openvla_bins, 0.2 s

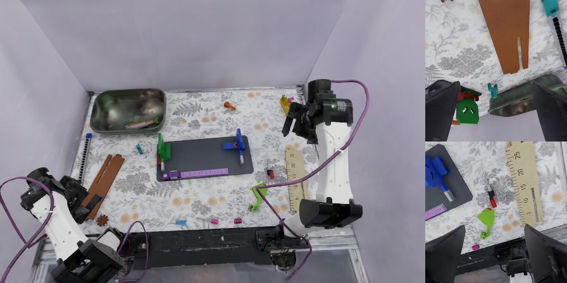R 291 -20 786, 10 9 99, 94 32 -12, 79. L -454 184 837, -10 30 95, -86 -50 7, 93. Camera 966, 1 -48 -88

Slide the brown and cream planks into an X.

124 131 121 137 121 108 216 117 131 140 128 127 113 255
